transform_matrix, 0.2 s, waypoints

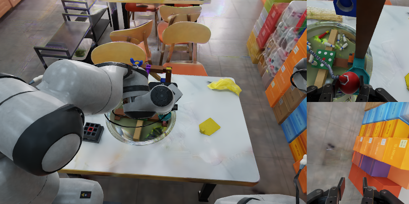R 413 -620 383, 8 -48 -87, 27 -83 48, 37. L 467 2 178, 51 -1 -86, 2 -100 2, 40. Camera -120 -2 952, 63 5 -78, 8 -100 0
right matrix: 0.960 0.267 0.085 0.413 0.274 -0.833 -0.480 -0.620 -0.058 0.484 -0.873 0.383; gripper: 0.037
left matrix: 0.858 0.015 0.514 0.467 0.024 -1.000 -0.011 0.002 0.514 0.021 -0.858 0.178; gripper: 0.040

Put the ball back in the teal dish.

right matrix: 0.960 0.267 0.084 0.413 0.274 -0.834 -0.479 -0.620 -0.058 0.483 -0.874 0.383
left matrix: 0.866 0.015 0.501 0.472 0.012 -1.000 0.009 -0.007 0.501 -0.002 -0.866 0.173; gripper: 0.001
